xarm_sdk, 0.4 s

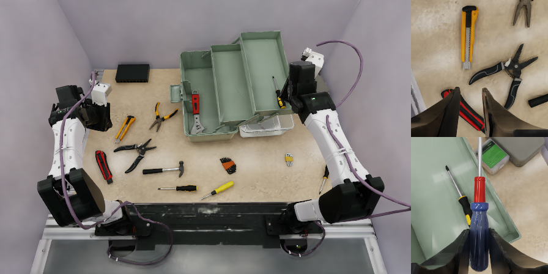R 393 -288 291, 80 -25 -54, -36 -93 -9, 20. L 337 377 184, 61 -17 -77, -27 -96 0, 28. Camera -161 15 972, 48 -1 -88, -1 -100 0
right.set_servo_cartesian([392.5, -287.6, 291.4, -170.2, -56.6, -29.3])
right.set_gripper_position(186)
left.set_servo_cartesian([336.9, 377.1, 183.9, -179.8, -39.4, -15.6])
left.set_gripper_position(255)

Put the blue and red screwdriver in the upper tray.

right.set_servo_cartesian([452.2, -271.6, 312.7, -173.3, -56.2, -11.1])
right.set_gripper_position(0)
left.set_servo_cartesian([336.8, 377.1, 183.9, -179.8, -39.4, -15.6])
left.set_gripper_position(258)
